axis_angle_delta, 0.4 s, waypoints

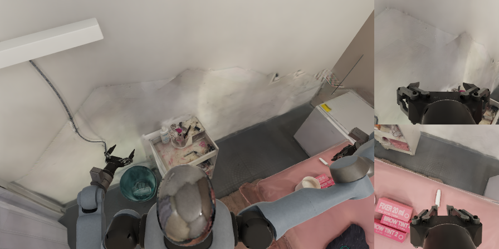R 369 -778 328, 16 10 -98, 68 -73 3, 22. L 418 317 427, 92 -28 -27, -28 -96 3, 103. Camera -101 -11 1398, 55 1 -83, -2 -100 -2

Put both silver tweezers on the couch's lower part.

right position: 17.5 16.2 -4.2; rotation: -0.33 0.13 0.93 26.3; gripper: 2.2
